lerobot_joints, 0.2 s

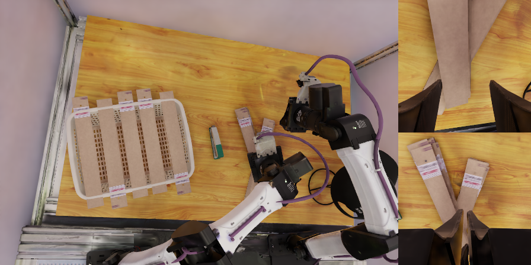R joints 13 114 108 -62 6 13, 429 -215 164, 39 -1 -92, -1 -100 1, 4. L joints -60 141 130 -56 -9 -74, 278 -185 70, 31 -25 -92, 22 -92 33, 57. Camera 302 198 827, 13 -19 -97, -2 -98 19
{"right_j1.pos": 13.3, "right_j2.pos": 113.5, "right_j3.pos": 108.1, "right_j4.pos": -62.1, "right_j5.pos": 5.6, "right_j6.pos": 12.8, "right_grip.pos": 5, "left_j1.pos": -59.7, "left_j2.pos": 141.3, "left_j3.pos": 129.8, "left_j4.pos": -56.2, "left_j5.pos": -8.6, "left_j6.pos": -73.6, "left_grip.pos": 66}

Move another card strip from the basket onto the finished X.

{"right_j1.pos": 13.3, "right_j2.pos": 113.5, "right_j3.pos": 108.1, "right_j4.pos": -62.1, "right_j5.pos": 5.6, "right_j6.pos": 12.8, "right_grip.pos": 5, "left_j1.pos": -55.3, "left_j2.pos": 135.7, "left_j3.pos": 126.2, "left_j4.pos": -60.6, "left_j5.pos": -7.3, "left_j6.pos": -68.9, "left_grip.pos": 67}
